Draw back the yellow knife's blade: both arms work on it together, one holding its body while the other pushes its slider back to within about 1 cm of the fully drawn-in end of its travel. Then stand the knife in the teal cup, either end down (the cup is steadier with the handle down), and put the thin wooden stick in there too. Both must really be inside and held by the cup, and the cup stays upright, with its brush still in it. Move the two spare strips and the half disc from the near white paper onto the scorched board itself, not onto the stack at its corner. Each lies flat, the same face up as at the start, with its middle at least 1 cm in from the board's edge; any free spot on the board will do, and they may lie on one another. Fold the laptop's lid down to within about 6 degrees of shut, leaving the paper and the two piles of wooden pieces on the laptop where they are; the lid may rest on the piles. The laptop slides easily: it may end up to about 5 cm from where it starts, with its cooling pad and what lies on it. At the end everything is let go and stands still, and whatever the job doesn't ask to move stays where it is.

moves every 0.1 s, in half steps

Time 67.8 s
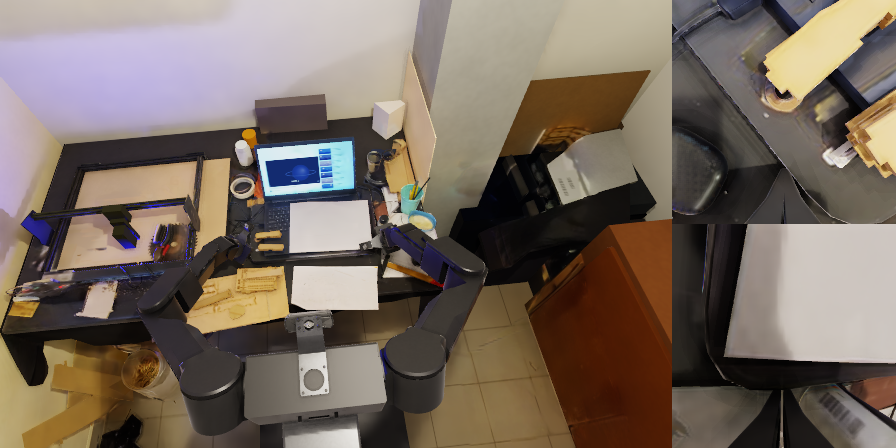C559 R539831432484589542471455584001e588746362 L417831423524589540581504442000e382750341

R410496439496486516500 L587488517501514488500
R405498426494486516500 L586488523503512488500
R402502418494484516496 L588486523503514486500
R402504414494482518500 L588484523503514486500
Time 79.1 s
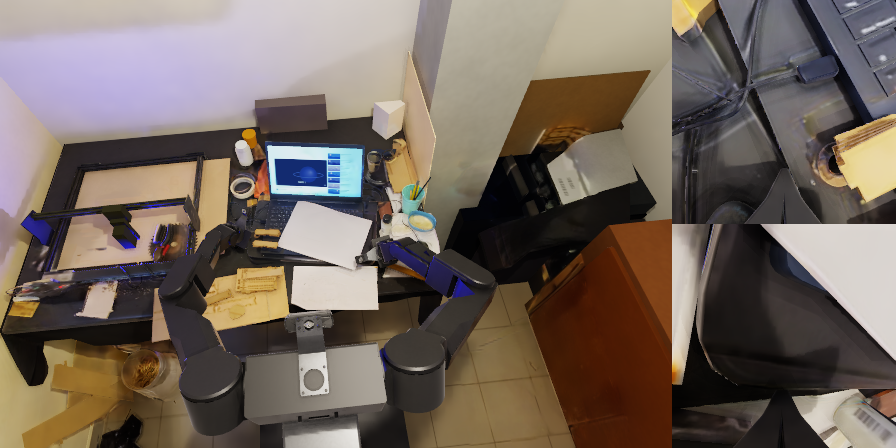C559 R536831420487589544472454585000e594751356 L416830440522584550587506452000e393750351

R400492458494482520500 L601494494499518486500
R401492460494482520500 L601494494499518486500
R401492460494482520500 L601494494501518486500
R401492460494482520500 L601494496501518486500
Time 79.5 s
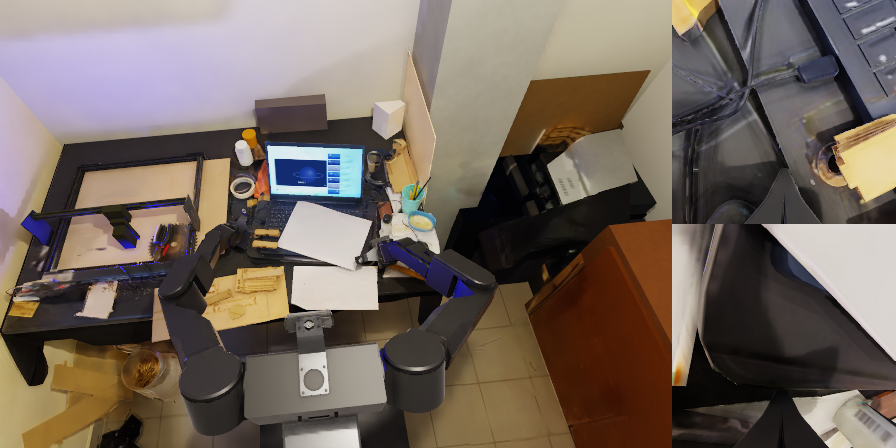C559 R536831419486589543472454585000e594751355 L415830440522584550587506451000e393749351

R401492460494482520500 L603496494501518486500
R401492462494482518500 L603494494501518486500
R401492462496482518500 L603494494501518486500
R401492460496484520500 L603496494501518486500
R402492456494484518500 L603496494501518486500
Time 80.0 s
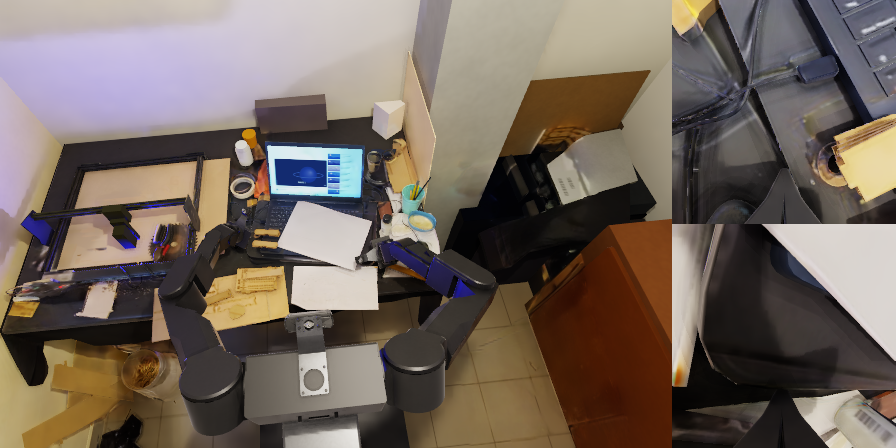C559 R536831419486589544472454585000e594751355 L415830440522584550587506451000e393749351

R402492454494482518500 L603494494501518486500
R404492454496482520500 L603494494501518486500
R417494462496482518500 L591494495499518486500
R429494467494482518500 L579494494499520486500
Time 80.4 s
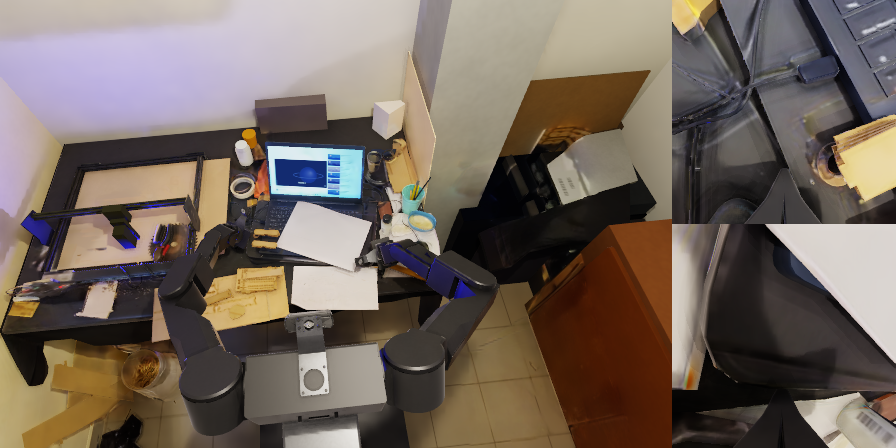C559 R535831418484589543472454584000e595751355 L415829440523584550587505451000e393749351

R452494477494484516500 L555494497501518486500
R473494487497486514500 L534494499501514488500
R494494497497490510500 L518488500501512492500
R514492505497494506500 L500484500500506496500
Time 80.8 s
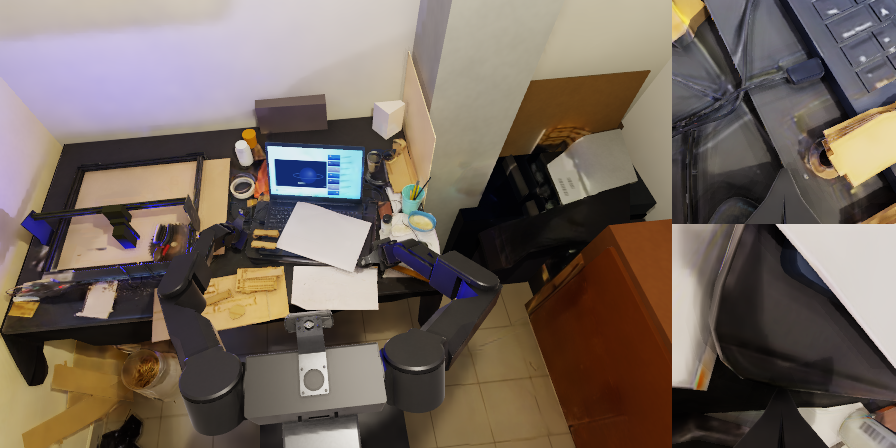C559 R535831417476588540471454584000e596750354 L415828439530582548584501445000e393748351

R517470508 L498456496
R519446512 L503432488
R508422517502500500514 L518416478503504494500
R494412516502500500506 L539416474505506492500
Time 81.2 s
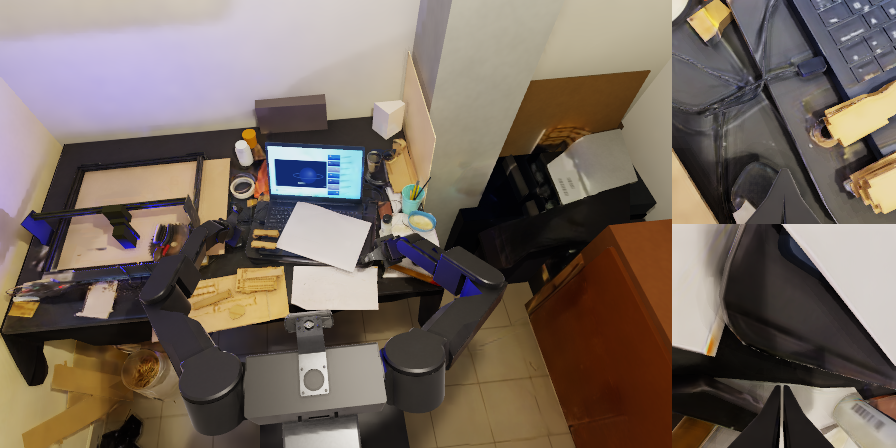C559 R537825416476590536469458585005e597746355 L412818436528584547585502447000e383745345

R460430516494500501516 L561440456505508492500e451506449
R440454516484500498510 L566460440503508492500e455518445
R436474520486498499509 L558486437501508492500
R431480523484500498518e435508544 L551494431500508496500
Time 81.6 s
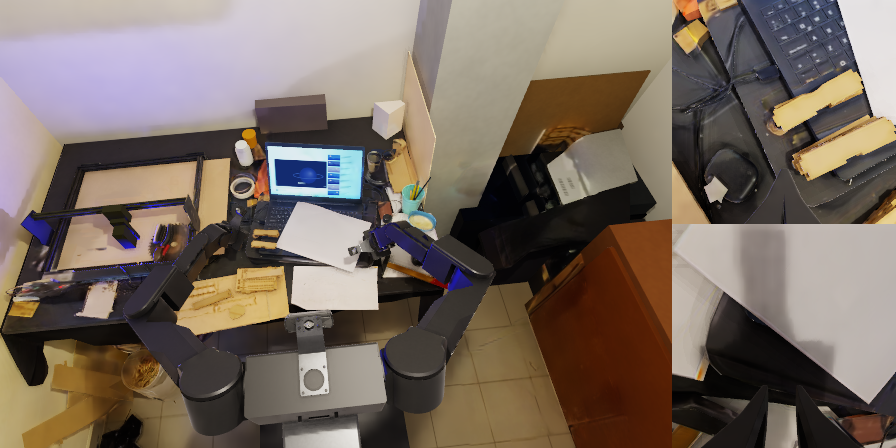C559 R526819416478594525466469589021e590744361 L419811427530582549584501446000e375745337

R442486518476504496517e429504545 L549484430500506496500
R445486527482506498510 L548482436500508496500
R437482528482504498506 L545488448500506496500
R450486519480504496505 L538492460500504496500
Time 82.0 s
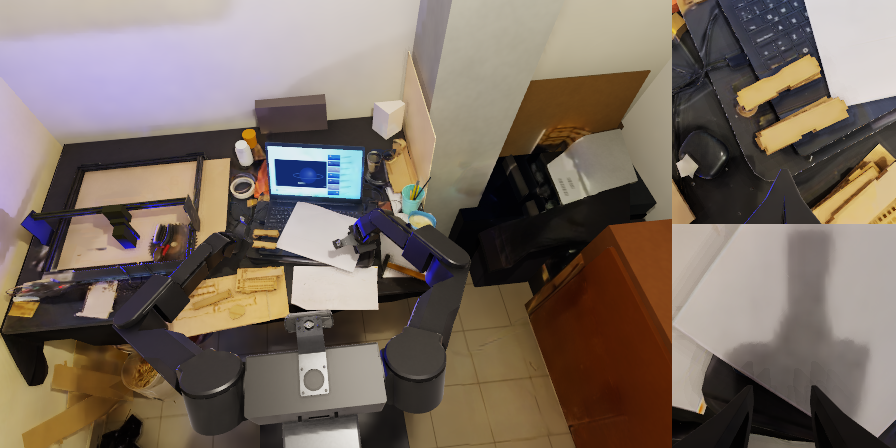C559 R515818418481598509467485593037e577745369 L424808418531582549584502445000e371746331

R456490522484504494500 L530494463500504496500
R470492515490502497500 L521496474
R483500514492504497500 L516500483
R487506511492504497500 L513500491
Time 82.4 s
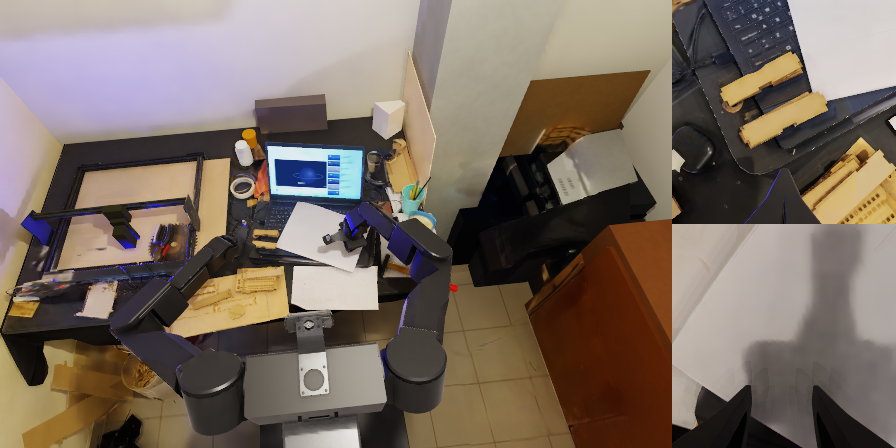C559 R509819419484599501467494594038e566744374 L426807415532581549583501444000e369746329

R485506511494502497500 L509502493
R481500508494500499500 L509502491
R487496511 L509502491
R495498514500502498500 L509504491
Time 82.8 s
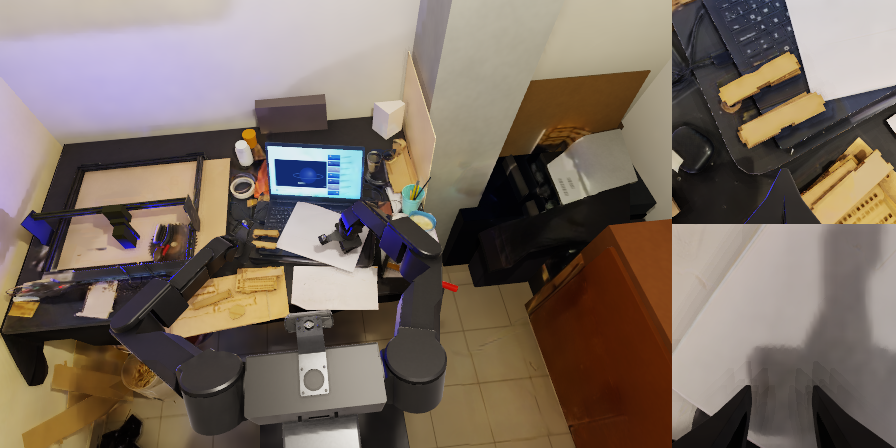C559 R505821419485599496468498595038e560744375 L427807414532581549583501444000e369746329

R497502510498502498500 L507504495
R495504510 L504500498
R493500509
R497494510
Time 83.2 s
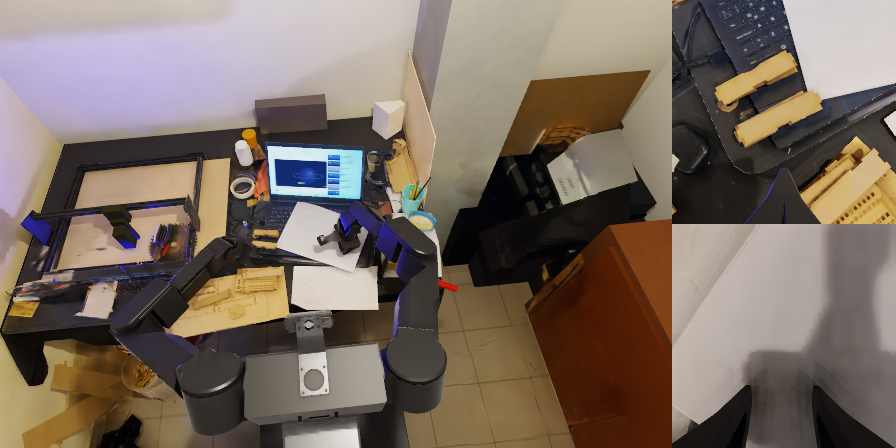C559 R504824419486599495468500595038e557744376 L427807414532581548583500444000e369746328

R499492508e495486506
R501490508
R499486508
R499486510
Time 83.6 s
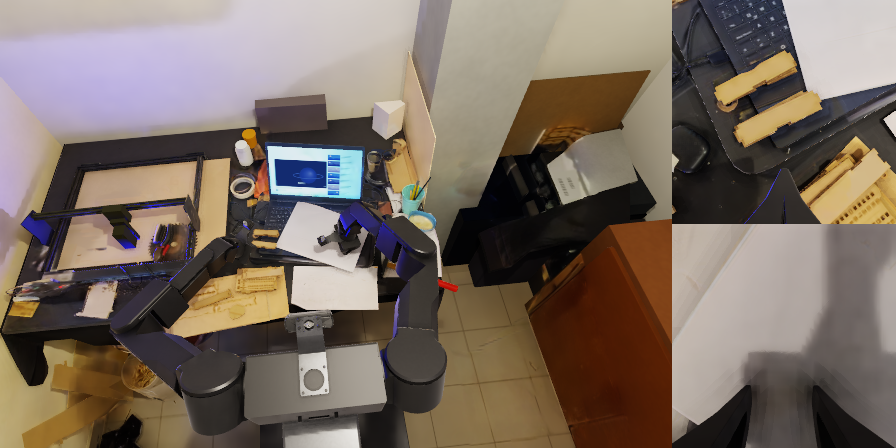C559 R505824419487599495468500595038e557743376 L427807414532581548583500444000e369746328

R497486508
R499488506
R500494504
hold
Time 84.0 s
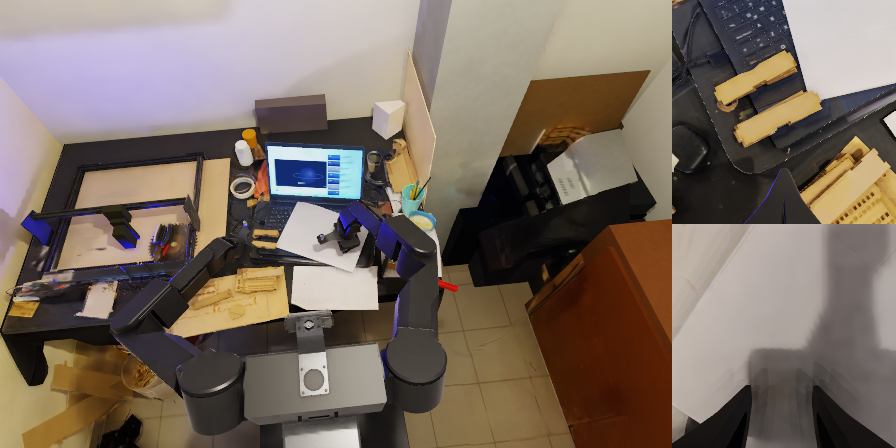C559 R504823420486599495468500595038e557743376 L427807414532581548583500444000e369747328

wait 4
R498506498
R496512496
R498512496
R499516492
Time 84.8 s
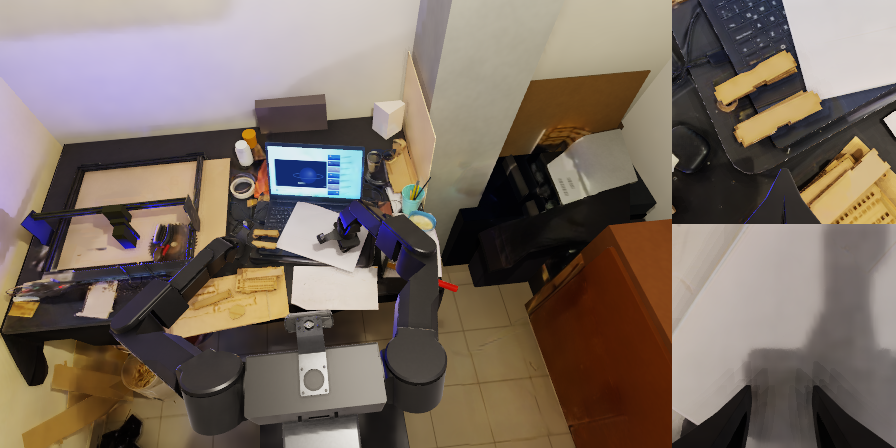C559 R504823420485599496468499595038e557742376 L427807414532581548583500444000e369747328

R497520492
R497520492
R495524489
R495528489
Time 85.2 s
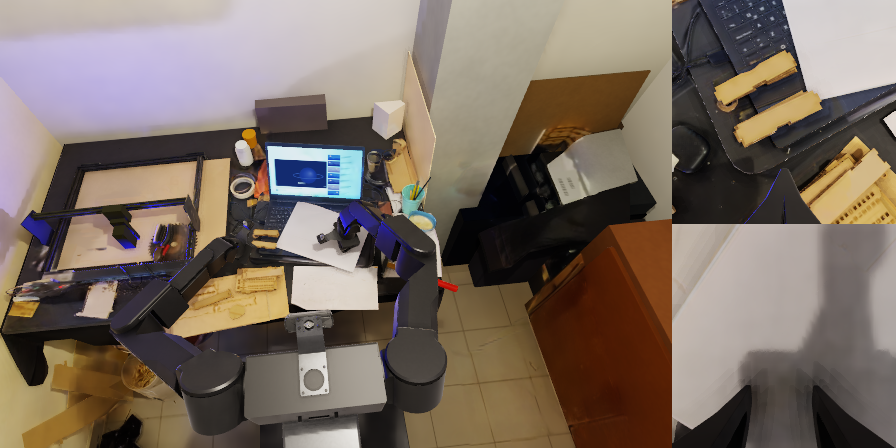C559 R504824421485599497468498595038e556743376 L427807414532581548583500444000e369747328

R497526488
R499520486
R499516488
R497516488
R499516488
R499516488
R499516488
R499516488
R499514488
R503512492496496500500
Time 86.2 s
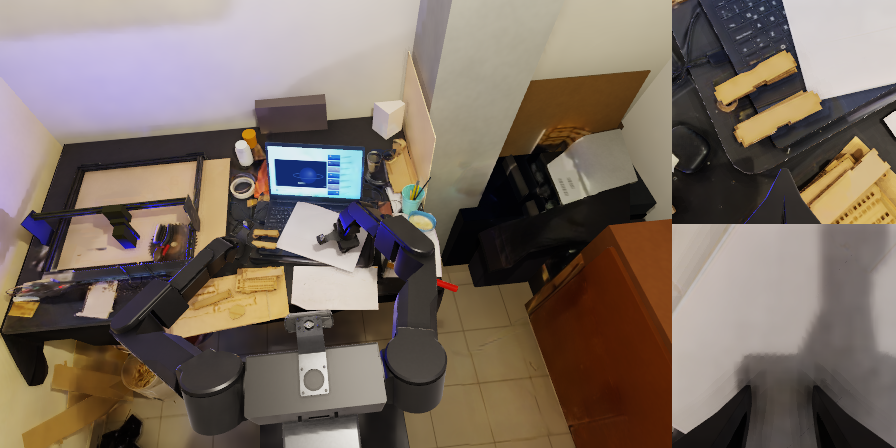C559 R504825421484599497468498595038e555743377 L427807414532581548583500444000e369747328

R506508499496494500500
R516508506498490496500
R525508513500486496500
R532508517501486494500
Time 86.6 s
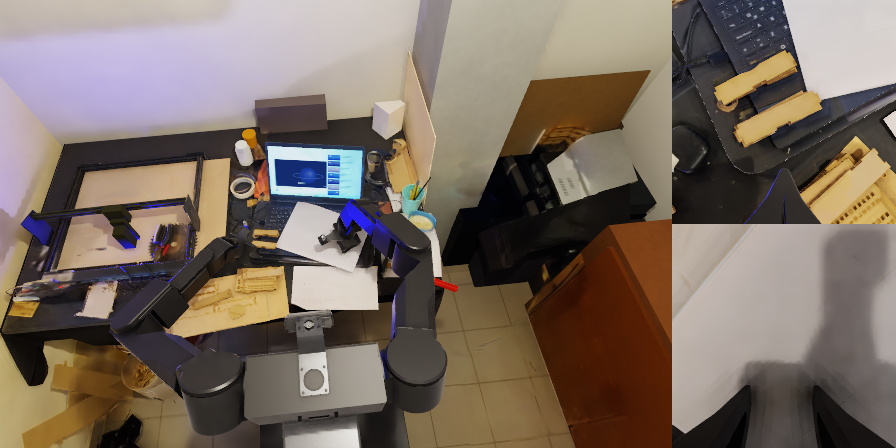C559 R503825421482598493458499591038e552740378 L427807414532581548583500444000e369747328

R538508522501488492500
R542508522503492490500
R544508522503496490500
R546508521503496492500
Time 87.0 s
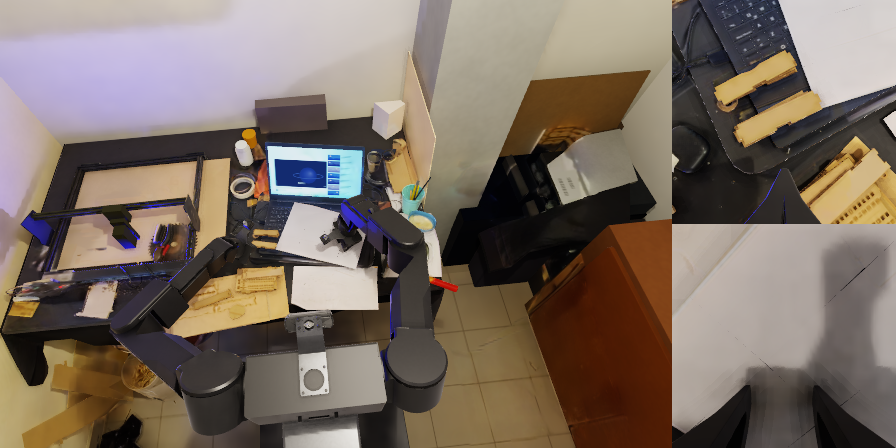C559 R504825423482598490451499587038e547736379 L427807414532581548583500444000e369747328

R548508523505496490500
R546510519503498490500
R545510516503498490500
R545508516503498490500
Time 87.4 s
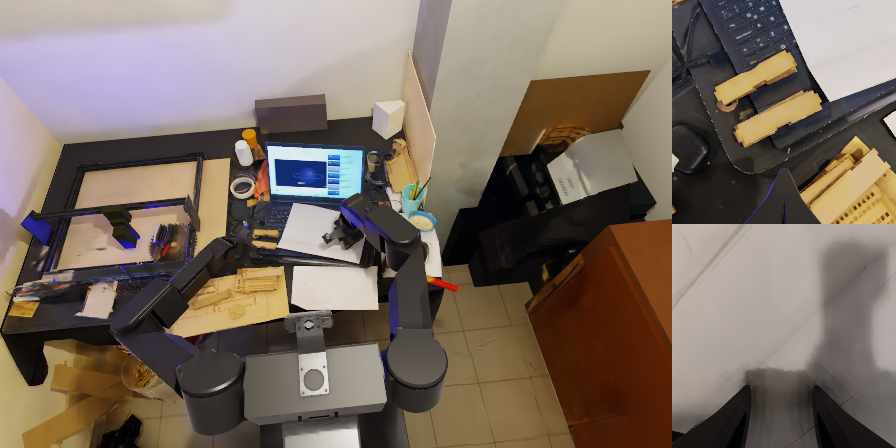C559 R506825424483598490446499584038e545734380 L427807414532581548583500444000e369747328

R543508514503502492500
R541508512503504490500
R535508510503504492500
R535508508503504492500
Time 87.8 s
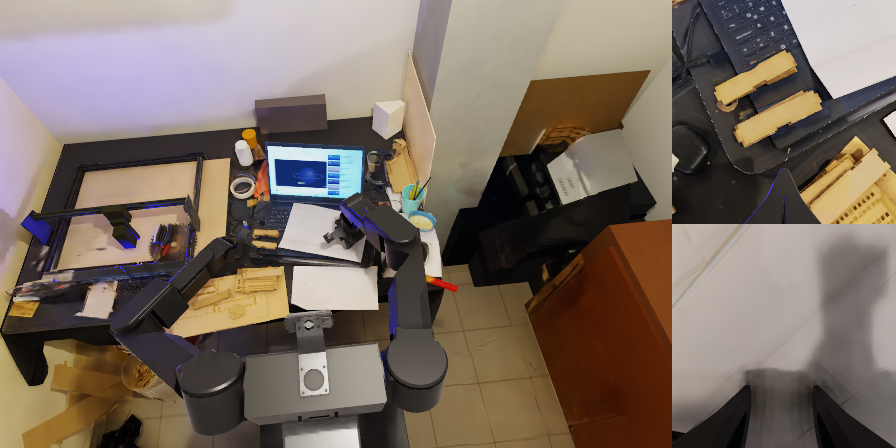C559 R507825425484598491446499584038e544734380 L427807414532581548583500444000e369747328

R533508507503504492500
R533508507501504494500e504496500
R532508505
R532508505501504494500
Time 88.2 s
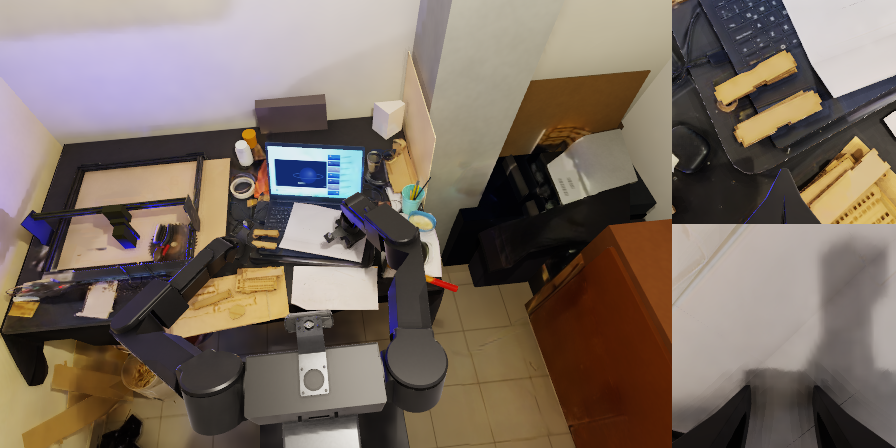C559 R507825425484598491446499584038e544733380 L427807414532581548583500444000e369747328

R530508505501504494500
R530508505501504494500
R530508505501504494500
R530508505501504494500
R530508505501502494500
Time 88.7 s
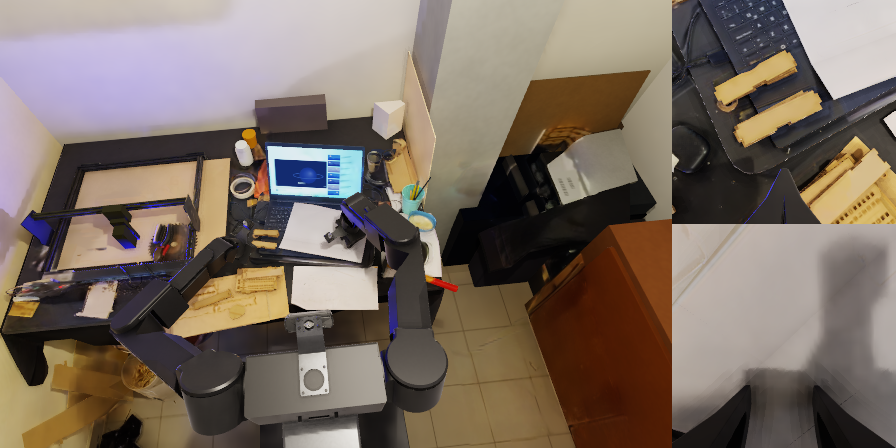C559 R507825425484598491446499584038e544733380 L427807414532581548583500444000e369747328

R530508505501502494500
R530508505503502492500
R530508505503504492500
R528508503501504494500
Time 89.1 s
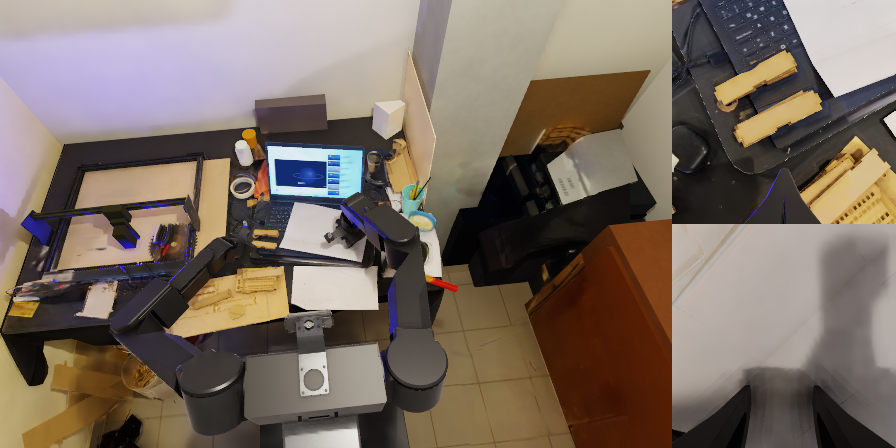C559 R508825426485599492446499584038e544733380 L427807414532581548583500444000e369747328

R526508503
R526508503
R526508503
R524508502
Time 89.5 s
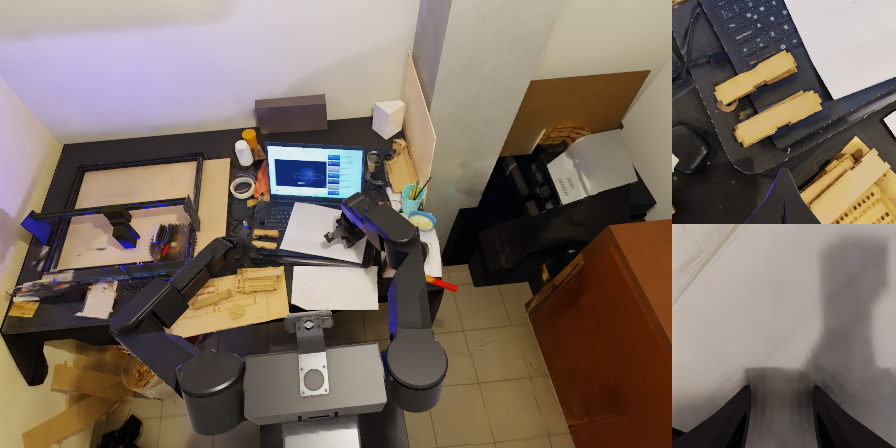C559 R508825426485598492446499584038e544733380 L427807414532581548583500444000e369747328

R524508502
R524508500
R524508500
R524508498500498496500
R526506497500494496500
R529506495500492496500
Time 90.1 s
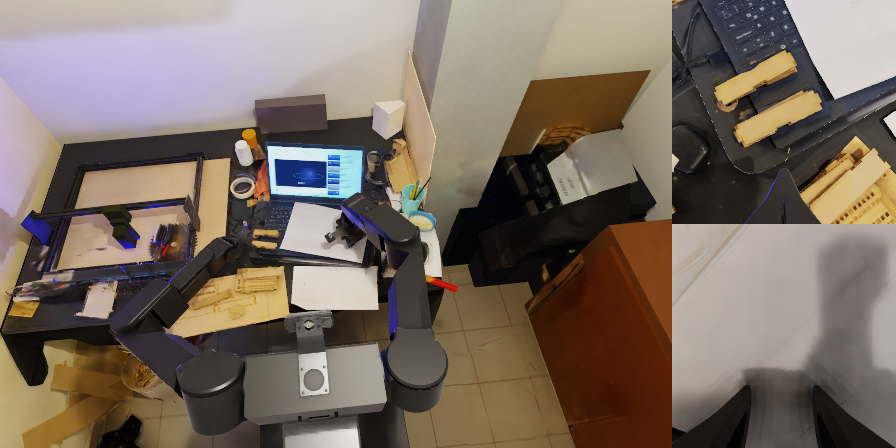C559 R508825426485598492444498583038e544733380 L427807414532581548583500444000e369747328

R531506493500492496500
R531506493498494496500
R531506493499496494500
R527506495499498494500
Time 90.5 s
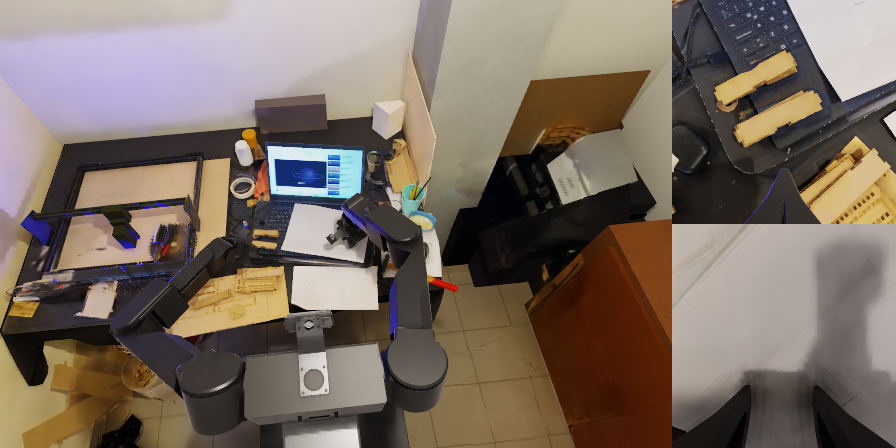C559 R509825425485598492441498581038e545732380 L427807414532581548583500444000e369747328

R526506497
R526506499
R524506498
R522504496
R522504496
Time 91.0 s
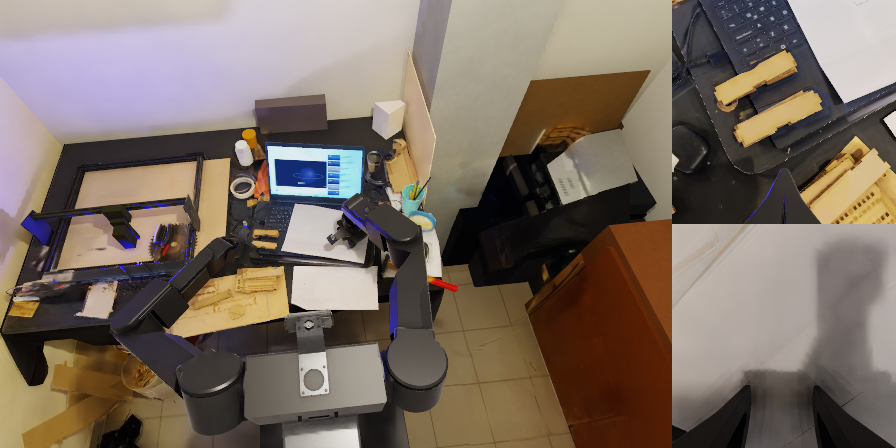C559 R509825425485599491440498580038e545732380 L427807414532581548583500444000e369747328

R522504498
R524504498
R522504498
R522504498
R522504498
R520506496
R520506496
R522504498
R514500497
R506496499
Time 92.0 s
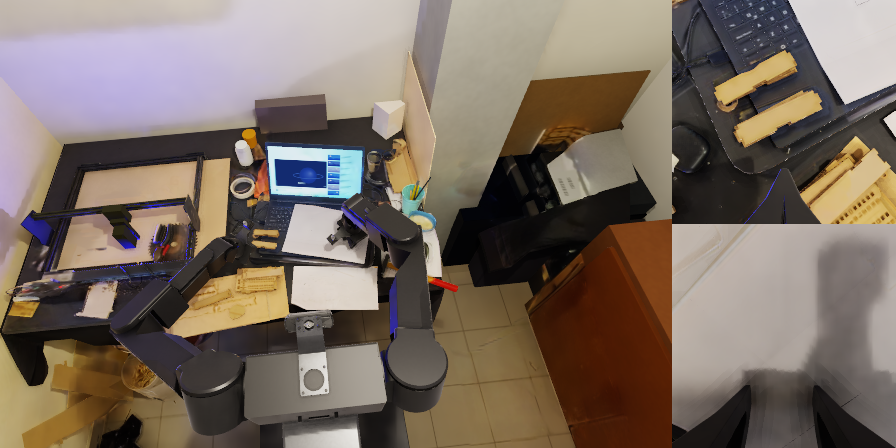C559 R509825425486599491440499580038e545732380 L427807414532581548583500444000e369747328

R504486498
R502474500
R502466502508506505500
R505462507515510510500
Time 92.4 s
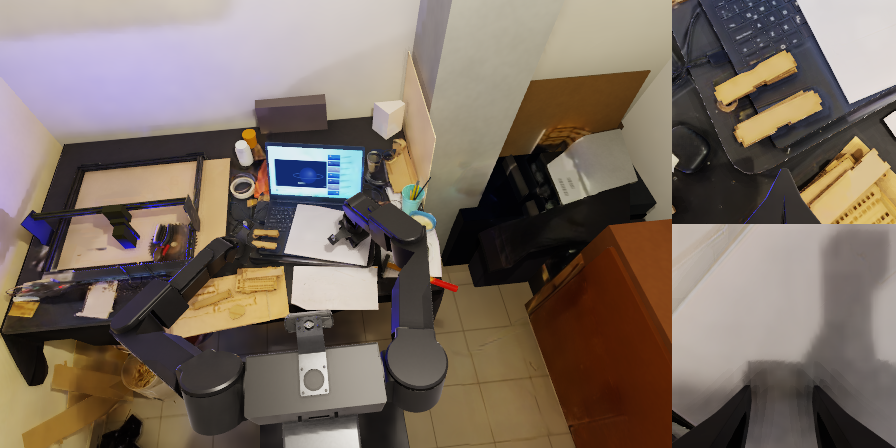C559 R513823426490599496443498582038e551732380 L427807414532581548583500444000e369747329

R506452503520512518508 L520504496498502502500
R503454492526514519508 L541508492496502502500
R496454483526512521509 L569510489496506504500
R491452485522508520505 L590514485494508503500
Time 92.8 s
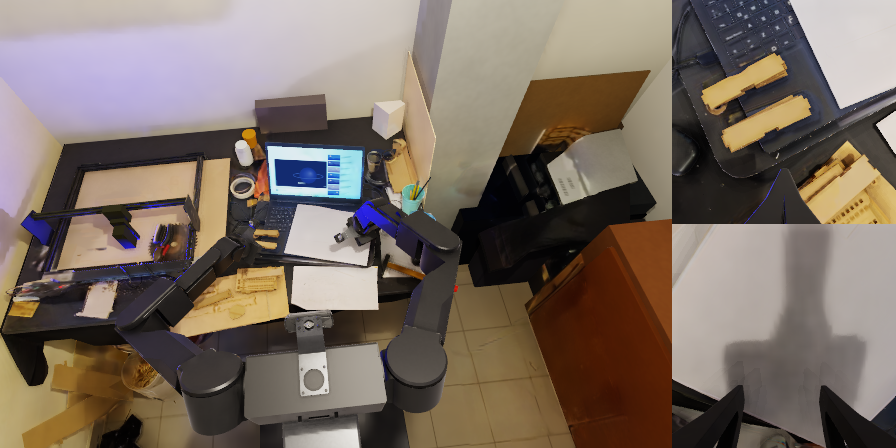C559 R517816426483597515455478587048e572735374 L433808413530583546583501445000e372748331

R487456491519506516500 L582514482494508501500
R488454495521508514500 L576512483496508504500
R494454497523510514500 L572516483493506505500
R498458496519508514500 L574514483494508503500
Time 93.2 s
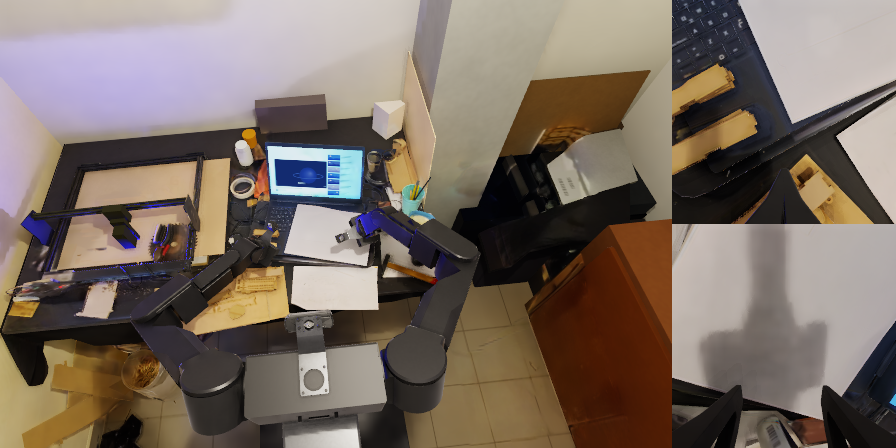C559 R518811426479593531464463586049e582737369 L447810410529586542582500443000e379752337

R498448518519508510516 L578512484496508504500e544532524
R494436542521510508516 L574512487495506506500e546532525
R493432550521510508509 L576514485494504501500
R498432556521512506516 L571508491496504502500
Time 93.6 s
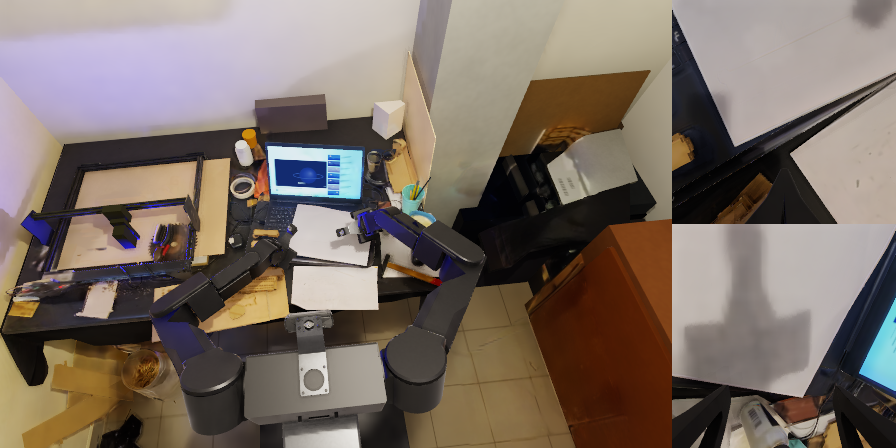C559 R519804432479588543473452583068e585737367 L460813408527589537581500441000e387758341

R502424564526512505516 L563508490496504504500
R501420570526514505509 L568512487495506506500
R497438548518508504500 L547508493498506504500
R495440550518508504516 L545508496498504504500
